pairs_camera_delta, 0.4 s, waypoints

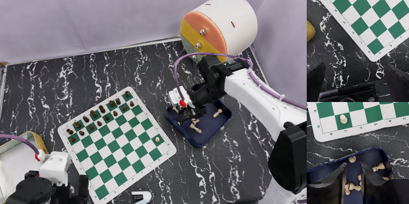R 96 47 690, -70 53 48, -38 -85 37, 22. L -231 241 550, 4 -20 98, 100 7 -2, 93. Camera 754, 0 -40 -92

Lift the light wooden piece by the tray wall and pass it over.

R: position x=+16 y=+3 z=+13 rotation rx=-2.5 ry=-10.3 rz=-6.1 | L: position x=+0 y=+0 z=+0
